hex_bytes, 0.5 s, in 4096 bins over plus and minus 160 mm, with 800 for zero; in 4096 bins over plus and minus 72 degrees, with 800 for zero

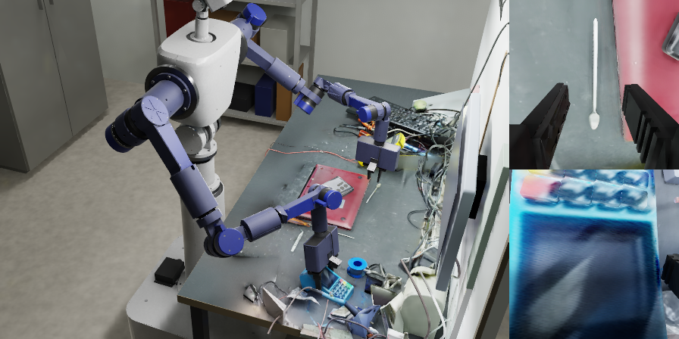R 215 1232 1206, 12 95 -29, -53 -18 -83, 82. L 442 1182 1676, 0 100 1, -85 0 52, 30. Base. Head 0 58. Camera 1272, 0 56 83, 100 0 0

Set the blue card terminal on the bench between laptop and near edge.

7FD7F085D8048027FF80E800800800800800800A51800800800800800
